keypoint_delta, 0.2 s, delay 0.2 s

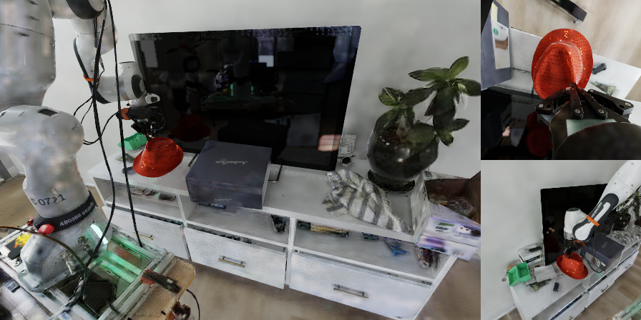R -463 512 1012, -1 100 -1, -100 -1 7, 2. Camera 695, -3 54 84, 100 6 0

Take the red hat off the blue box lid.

R495557506496501500505501499
